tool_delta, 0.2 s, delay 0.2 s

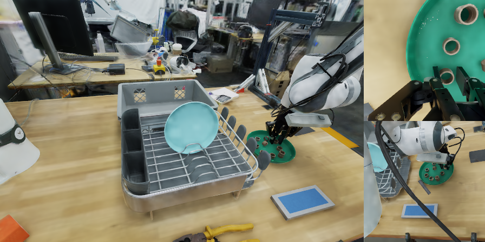R 409 465 539, 0 100 0, -100 0 -1, 28. Camera 480, 3 58 81, 100 -5 0

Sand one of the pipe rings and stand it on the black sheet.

R498498487501500500501
